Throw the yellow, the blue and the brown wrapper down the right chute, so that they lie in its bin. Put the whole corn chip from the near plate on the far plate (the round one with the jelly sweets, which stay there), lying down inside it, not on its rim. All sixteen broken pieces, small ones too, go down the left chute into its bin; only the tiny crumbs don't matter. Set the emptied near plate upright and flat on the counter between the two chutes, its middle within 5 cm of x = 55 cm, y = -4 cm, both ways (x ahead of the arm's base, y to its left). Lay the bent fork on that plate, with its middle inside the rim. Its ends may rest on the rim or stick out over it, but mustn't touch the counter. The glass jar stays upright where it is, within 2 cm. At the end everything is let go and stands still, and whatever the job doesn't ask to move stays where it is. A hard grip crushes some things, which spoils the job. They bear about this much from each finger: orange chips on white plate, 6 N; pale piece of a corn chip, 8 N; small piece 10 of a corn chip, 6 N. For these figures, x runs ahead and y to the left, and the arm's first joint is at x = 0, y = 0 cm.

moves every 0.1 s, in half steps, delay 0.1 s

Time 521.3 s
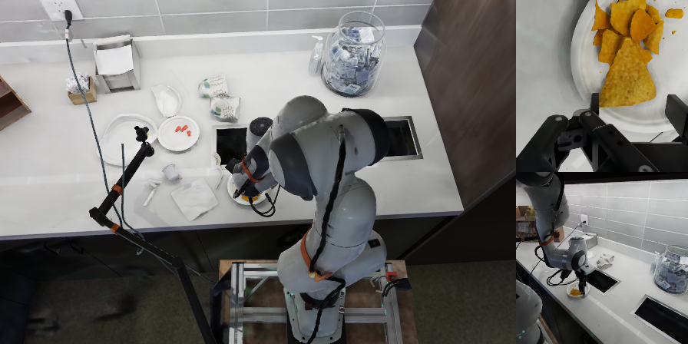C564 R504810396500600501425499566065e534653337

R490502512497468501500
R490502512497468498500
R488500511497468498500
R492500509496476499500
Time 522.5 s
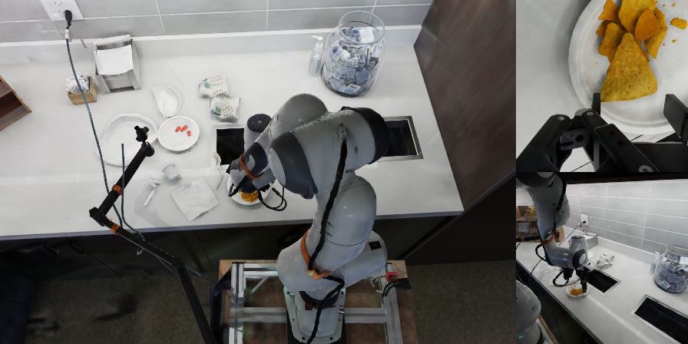C564 R503808398498600500412499548052e535652336

R509436504497444527465
R511454505495426537474
R511466505495412544484
R508472510493400551493
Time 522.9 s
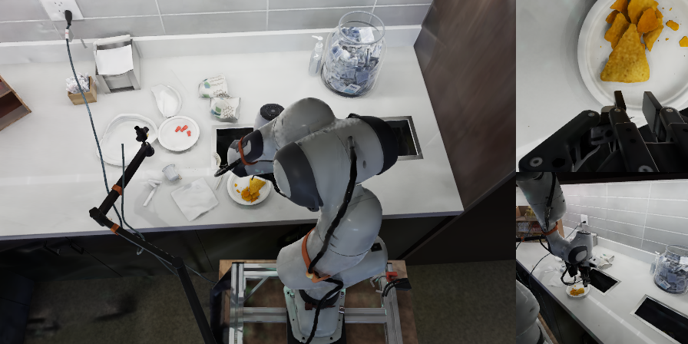C564 R504802399489599497405490529021e537650331

R501472517495392556500
R495472526496388562500e523514549
R494474532495386566500e526524570
R493480533495392563500e525532586
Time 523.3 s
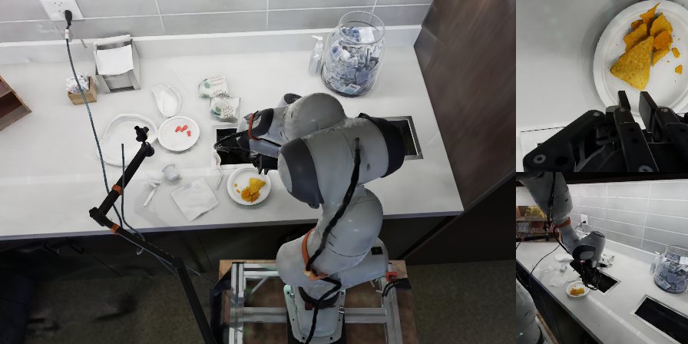C564 R506799399472594482407468481017e540651334

R493484536494402561500
R491492532496428547500
R488498526497450534500
R490500515497468519500
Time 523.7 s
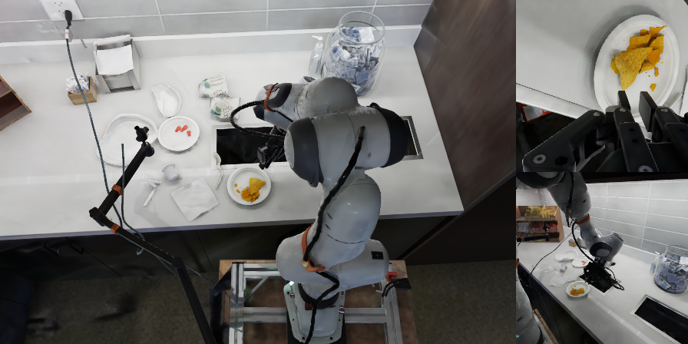C564 R506797403460585466432448449017e542654342

R490498508497482512500
R492494505497490508500
R495490504498492506500
R496490502499494504500
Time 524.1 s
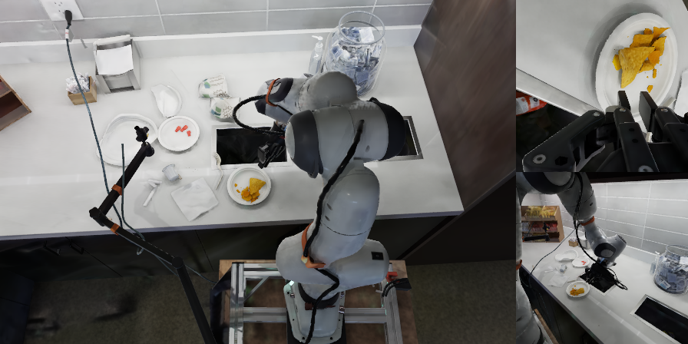C564 R506798404459583463437445446017e543657346

R498490503499494504500
R499492502
R501494503
R502498501
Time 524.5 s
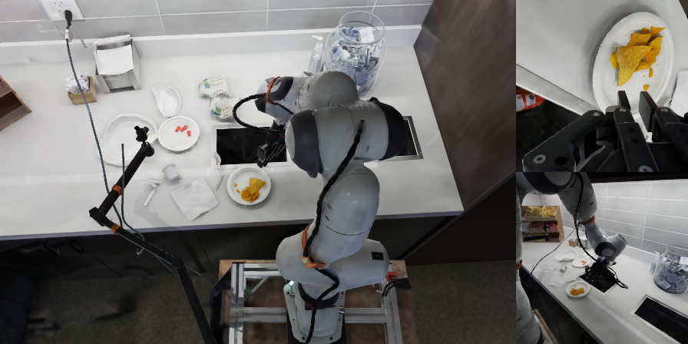C564 R505797404459583462439444444017e543657346

hold
hold
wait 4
R502504497496502507500
R505510492489502514500
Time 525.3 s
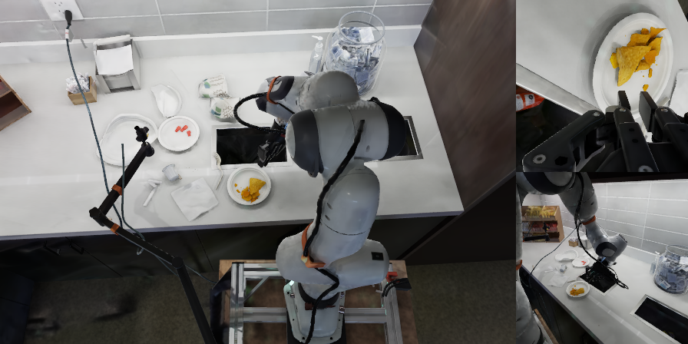C564 R505797404459582461440443444017e544657348

R510520488479502525500
R513528487471504534500
R511532490472506536500
R506536494473506535500
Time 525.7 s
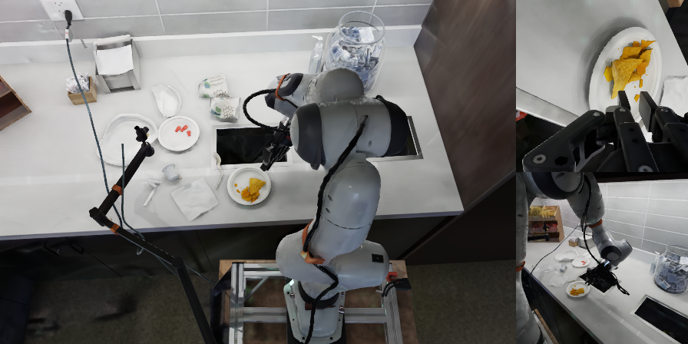C564 R508798400451573453446432450017e546660352

R495534497481506526500
R482530498488504518500
R475522498493502510500
R473514497497502505500
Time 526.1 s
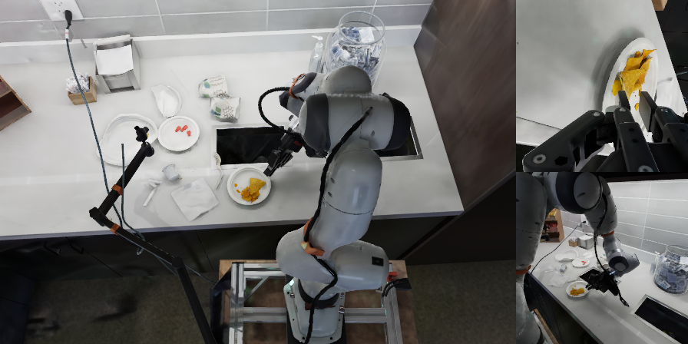C564 R510804398442562446454421459017e551667361

R477506499
R479500503
R481498504
R483498504
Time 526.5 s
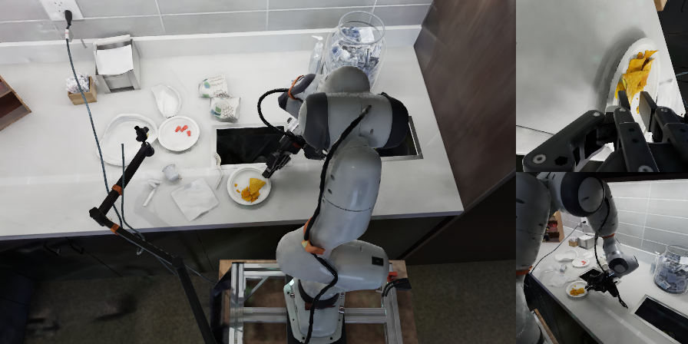C564 R509805398442560445455420459017e551669363

R483498504
R484498502
R487498501
R493500500
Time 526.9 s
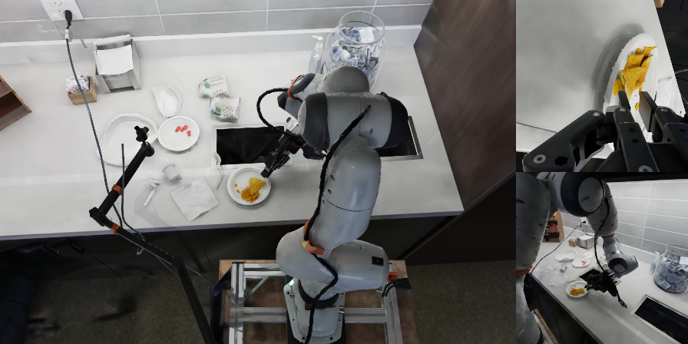C564 R507805398441560446456420460017e551669363

hold
hold
hold
hold
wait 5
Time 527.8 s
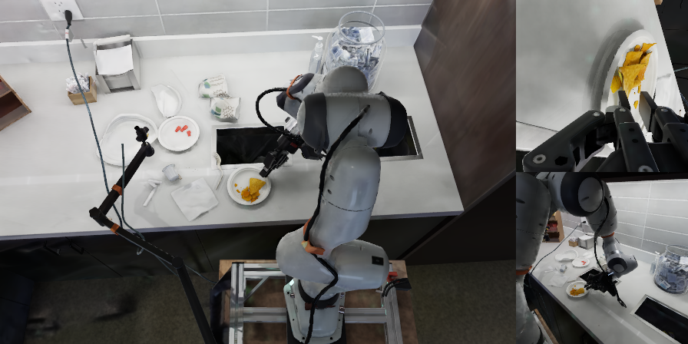C564 R506805398441560446456420460017e550669363

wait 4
R497502498
R494506494
R491510492
R489512491
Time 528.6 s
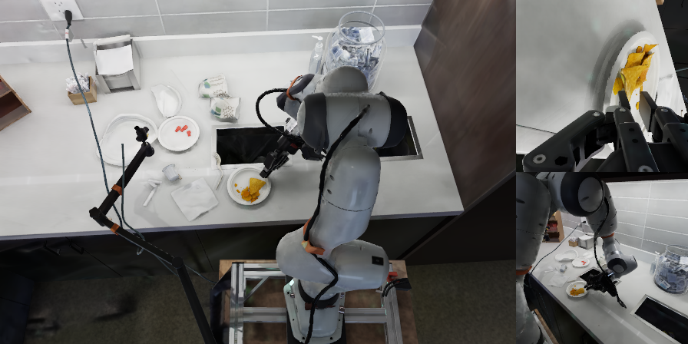C564 R506806398441560446455420460017e550669363

R488514490
R485516490
R485516490
R485518490
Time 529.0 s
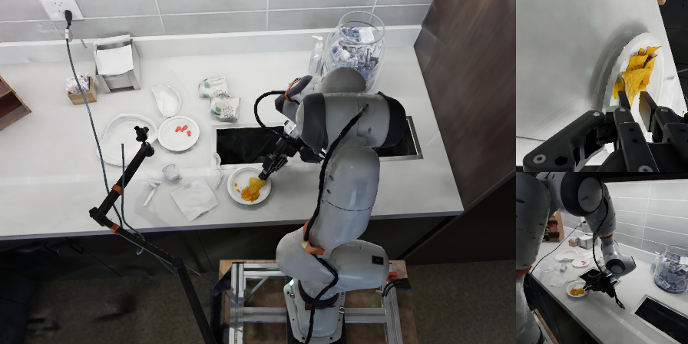C564 R505807396441560447455420460017e549669363

R483516489
R482512491
R486510493
R488508497
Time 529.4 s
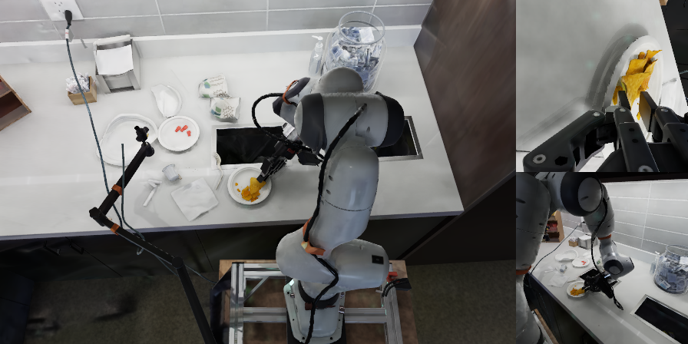C564 R504808395441561447454421460017e549669363

R488506500
R490504501
R490504501
R492504502
R494504501501500503489
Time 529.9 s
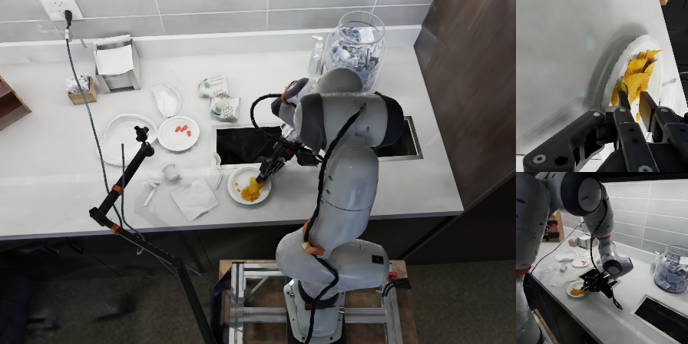C564 R503809394441561446455421460017e549669363

R499504502501502503489
R501502503501502503492
hold
R498492499494500506500
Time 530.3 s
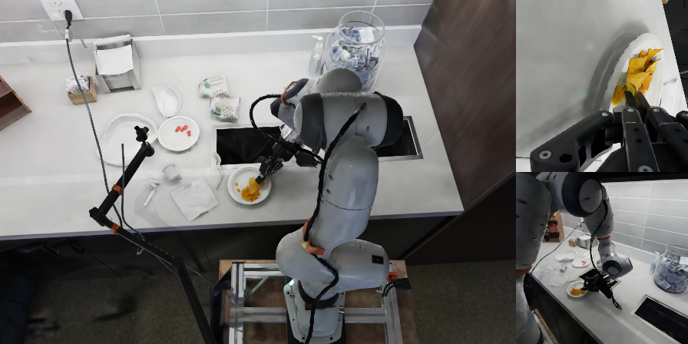C564 R502809394441560447455420459006e549670364

R495488497490500512500
R490480493482500520500
R488476492475500527500
R489468495475500527500
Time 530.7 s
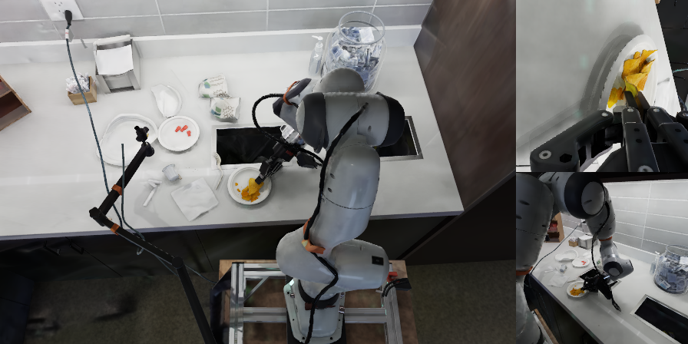C564 R501808393437553444460415464006e551671365

R489460498478500524500
R489444498485498516500
R489428498491498511500
R492428497494498506500
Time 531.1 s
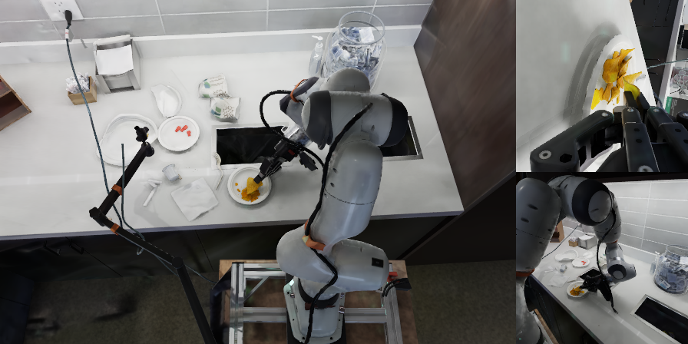C564 R500803392432542440469409471006e553674367

R495430497
R499444494
R501458491
R503470488494500498500
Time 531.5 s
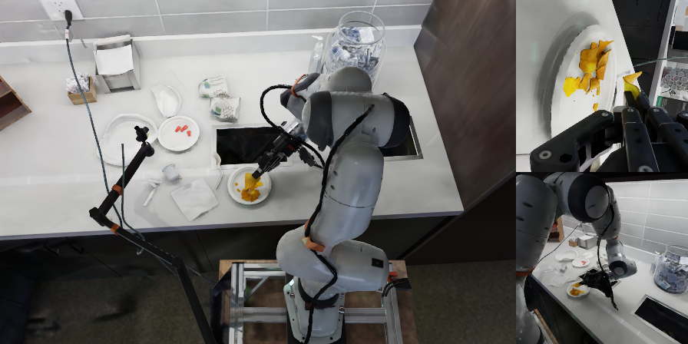C564 R499798393431542440471409470006e553672365

R502476487492500497500
R502478487492500497500
R502480489495500497500
R503484492
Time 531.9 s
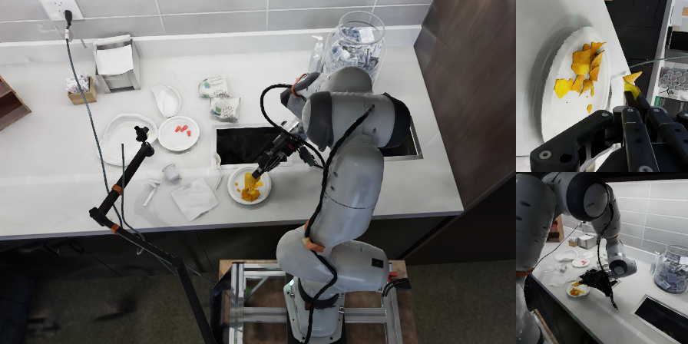C564 R499796392431540439471408472006e553671364

R503490495
R504496498
hold
R502504501
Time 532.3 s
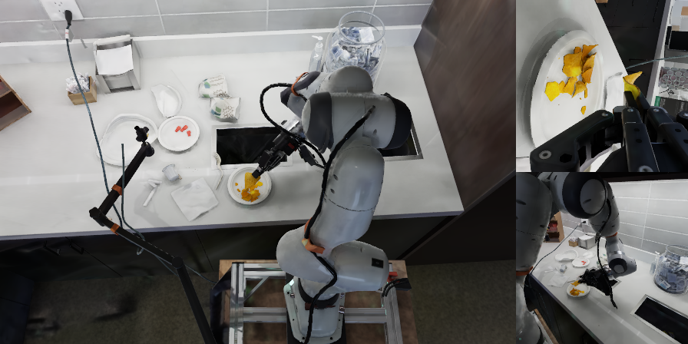C564 R499794392432541439470409473006e553669363

R502506501
R502506501
R502504501
R502504501
R502504501
R502504501
R502504501
R502504501
R502504501
R502504501
R501504503
R501504503
R498502503
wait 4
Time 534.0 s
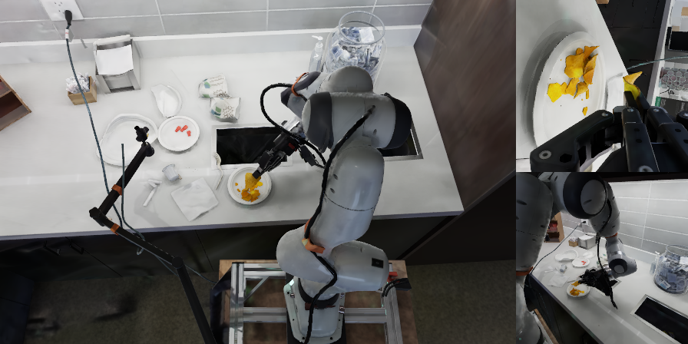C564 R500794392432541439470409473006e553670363

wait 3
R488500500500508500500
R477498499500514500500
R448498499500534500500
R425498499501550498500
R407494492502560497500
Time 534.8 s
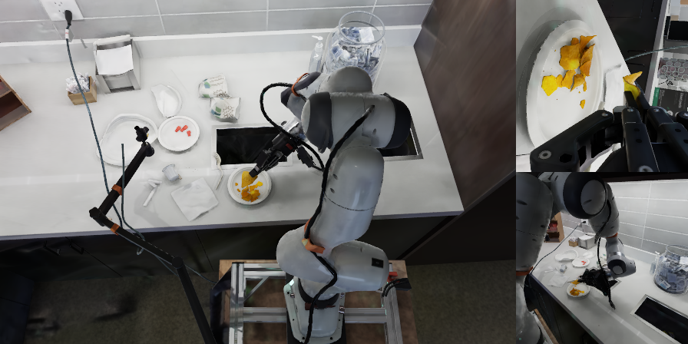C564 R495794393426539445469408476006e552669363

R404490485502564494500
R406486484504566491500
R411486483505566489500
R417486481505566489500
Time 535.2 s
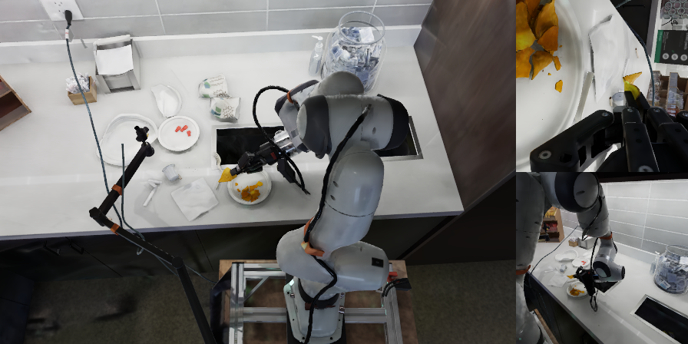C564 R478794395412537471465407489006e549665358

R420488484503566488500
R424492496503564485500
R426496507503560485500
R428500534501554484500
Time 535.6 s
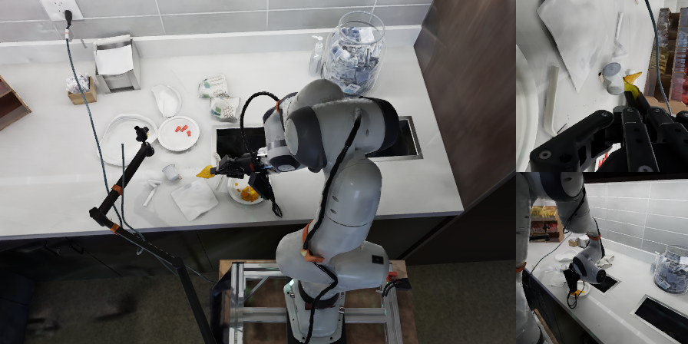C564 R462793396408538502462408502006e542660351

R430504557499548483500
R435508584498540482500
R437512607496534481500
R436520621496530481500
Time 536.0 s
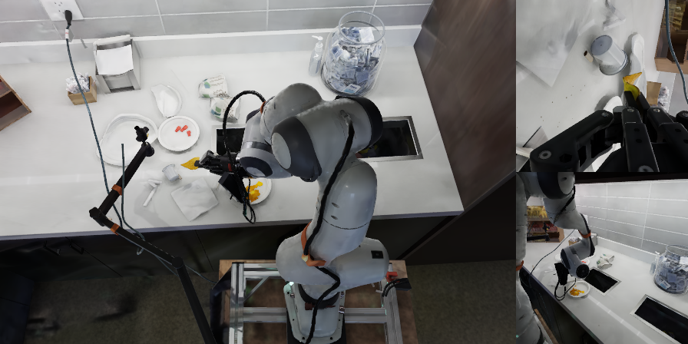C564 R449792404413544523458410512006e535659349

R433528626492528483500
R432534623491528485500
R433540621489528483500
R445540607491524485500
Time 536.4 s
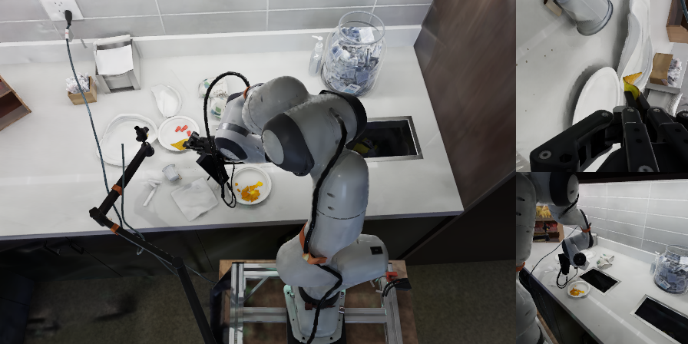C564 R437792424421550535454414520006e529665356

R453540594493520486500
R470536569494516487500
R483530548495514490500
R496524528497510491500
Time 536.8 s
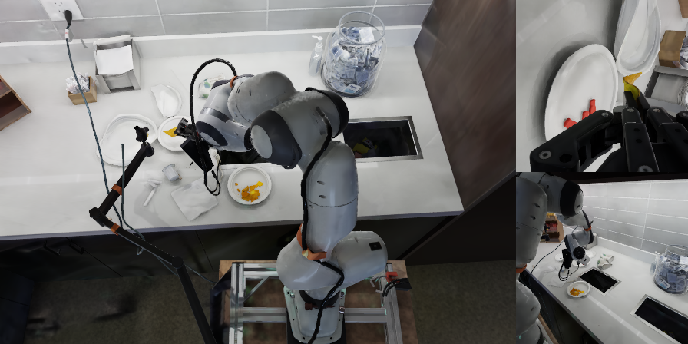C564 R429794436426554539452416525006e524672362

R505520515497506491500
R510516507497504491500
R513512502497504493500
R513510499497504493500
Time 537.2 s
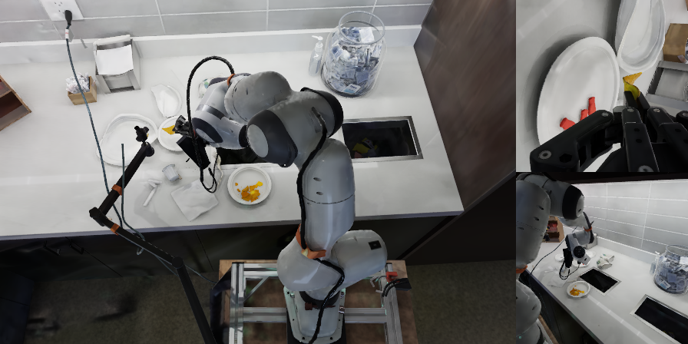C564 R428795438427555540452416526006e523674364

R512510496497504493500
R509508497499502494500
R506506499
R503502499
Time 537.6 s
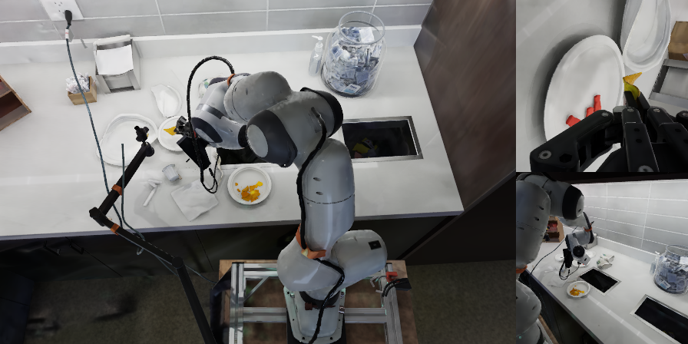C564 R430797438428557540450418528006e522674364

hold
hold
hold
R500514500496500495500
